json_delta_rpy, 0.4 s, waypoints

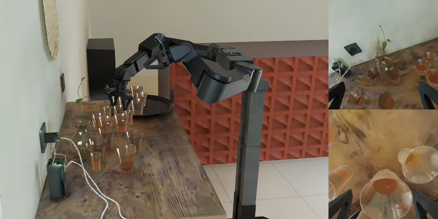R 554 -81 74, 12 15 -98, 68 -73 -3, 81. L 424 225 358, 93 1 -36, -11 -95 -30, 99. Camera 506 1788 737, -9 -94 -34, -100 10 0

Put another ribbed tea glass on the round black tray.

{"right": {"position": {"x": 0.7, "y": -4.0, "z": -2.1}, "rotation": {"roll": -1.5, "pitch": -0.6, "yaw": 0.4}, "grip": 0.83}}
